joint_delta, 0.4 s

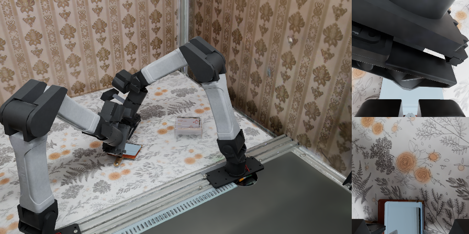R joints 33 111 75 -33 -22 -7, 300 -43 37, 9 50 -86, 71 -64 -30, 38. L joints -53 99 49 2 -8 -8, 251 1 14, 51 -45 -73, -67 -74 0, 0. Camera -630 252 762, 74 -39 -55, -47 -88 0

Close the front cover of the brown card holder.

R455503539456514446511 L496503498497503501500
